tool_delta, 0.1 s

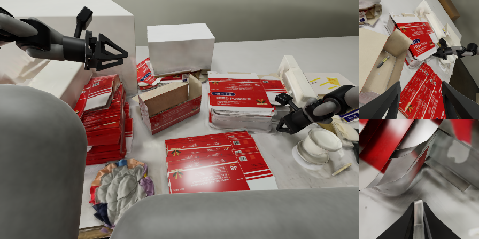R 400 527 451, -20 92 34, 86 0 50, 10. L -162 246 468, 87 35 35, 49 -68 -54, 49. Base. Camera 543, 1 73 68, 100 -1 0

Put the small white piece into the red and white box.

R502498494500499500490 L500500500500500500501 B500500500
